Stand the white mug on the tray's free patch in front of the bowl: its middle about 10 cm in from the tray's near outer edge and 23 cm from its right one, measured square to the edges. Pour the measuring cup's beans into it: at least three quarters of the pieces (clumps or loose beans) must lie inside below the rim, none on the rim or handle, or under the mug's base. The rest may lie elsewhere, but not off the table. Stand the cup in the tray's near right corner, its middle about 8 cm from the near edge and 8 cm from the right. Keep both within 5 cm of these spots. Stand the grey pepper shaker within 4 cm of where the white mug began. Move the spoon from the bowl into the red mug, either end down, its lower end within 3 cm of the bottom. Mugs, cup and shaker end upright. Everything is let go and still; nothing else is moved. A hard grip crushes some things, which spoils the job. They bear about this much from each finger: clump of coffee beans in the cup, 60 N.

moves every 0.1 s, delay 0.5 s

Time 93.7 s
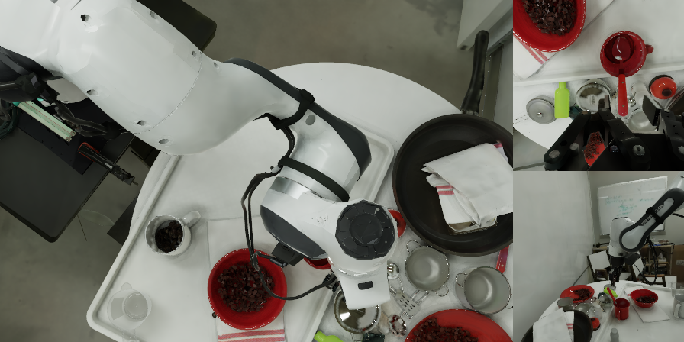C580 R543731250509599491556502583045e449616314

R504502507505498499500
R505501506504498498500
R505500505503498498500
R504499502502498499500
R502498500
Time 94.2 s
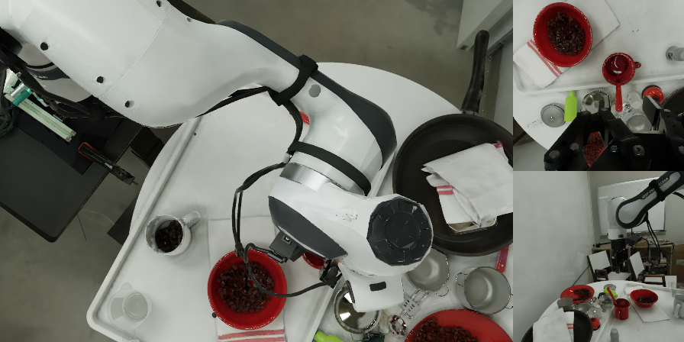C580 R537714254499600497556503583045e444610318

R501499498
hold
hold
hold
hold
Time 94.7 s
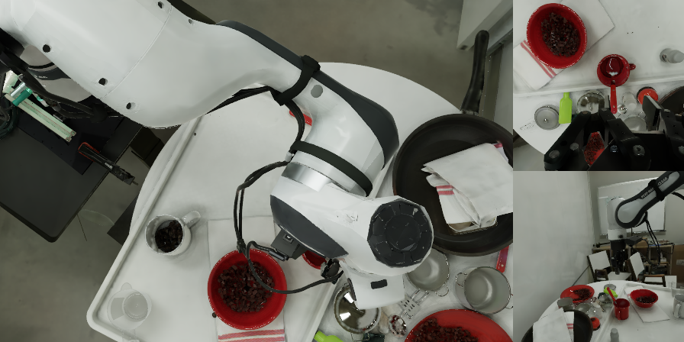C580 R538715256499600500555500583045e444611318

hold
hold
hold
hold
hold
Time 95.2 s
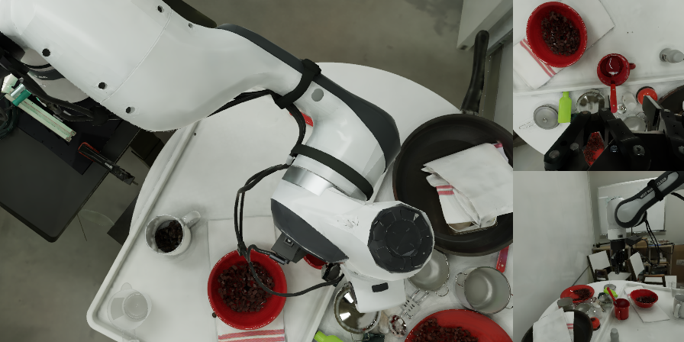C580 R539715255500600501555499584045e444611317

hold
hold
hold
hold
hold
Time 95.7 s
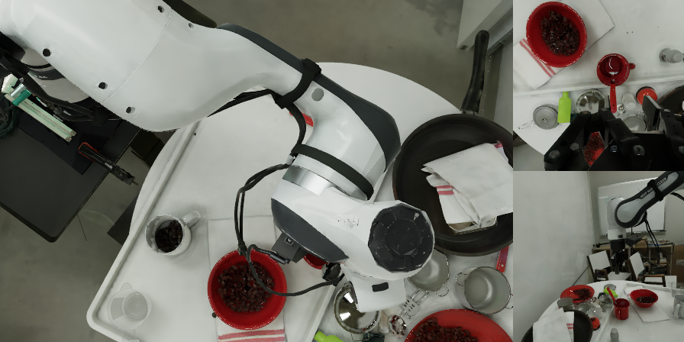C580 R539715255500600501554499584045e444611317

hold
hold
hold
hold
hold
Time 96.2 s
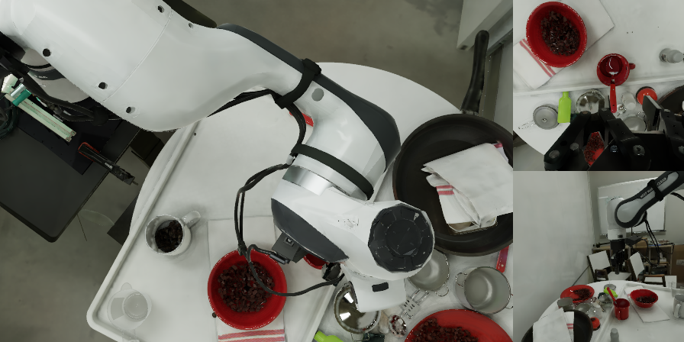C580 R539715255500600501554499584045e444611317

done
